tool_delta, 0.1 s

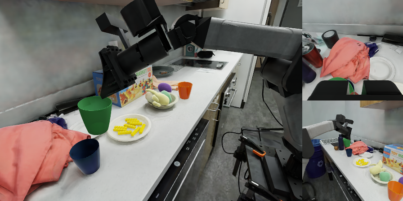R -130 159 354, -89 43 13, 23 17 96, 1. Camera 374, -2 45 89, 100 5 0

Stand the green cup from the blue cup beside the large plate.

R489515470499495499499
